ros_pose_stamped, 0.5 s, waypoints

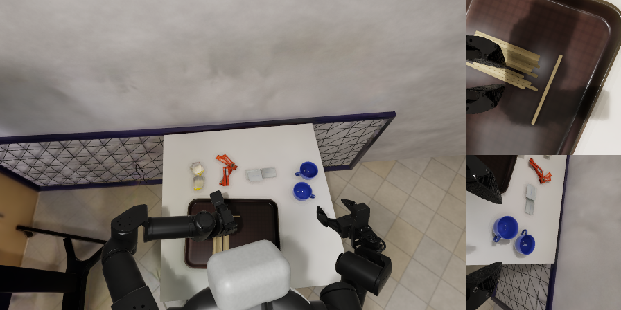R 377 -351 245, 79 19 -59, 24 -97 1, 92. L 319 52 33, 0 1 -100, 30 -95 -1, 26. Camera 73 20 1316, 44 -1 -90, -4 -100 -1
right_pose: {position: {x: 0.3773, y: -0.3510, z: 0.2452}, orientation: {x: -0.884, y: -0.109, z: -0.452, w: 0.052}}
right_gripper: {position: 0.0924}
left_pose: {position: {x: 0.3186, y: 0.0521, z: 0.0335}, orientation: {x: -0.989, y: -0.151, z: -0.002, w: 0.004}}
left_gripper: {position: 0.0259}

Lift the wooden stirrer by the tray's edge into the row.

left_pose: {position: {x: 0.3410, y: 0.0415, z: 0.0330}, orientation: {x: -0.943, y: -0.332, z: 0.002, w: 0.000}}
left_gripper: {position: 0.0209}
